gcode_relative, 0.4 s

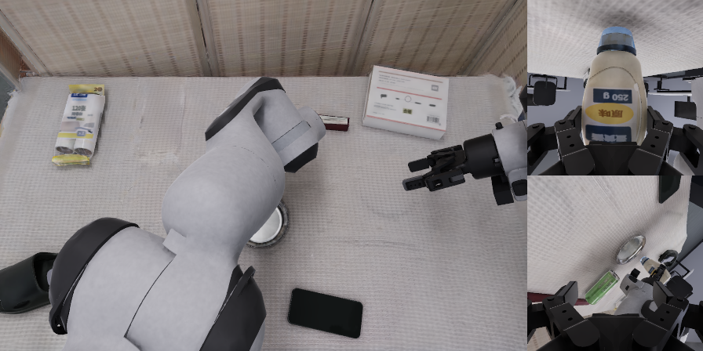R 523 -283 180, -1 80 -60, -69 43 59, 85. L 473 167 106, -51 81 -30, -84 -54 -4, 65. Camera 226 -1 861, 40 1 -92, 0 -100 -1

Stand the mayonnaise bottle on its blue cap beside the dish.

T1 G91 G1 X-0.3 Y0.0 Z-0.1 A0.0 B0.0 C0.0 S84.6
T2 G91 G1 X-0.3 Y-0.5 Z-11.7 A0.1 B0.5 C-0.4 S25.9
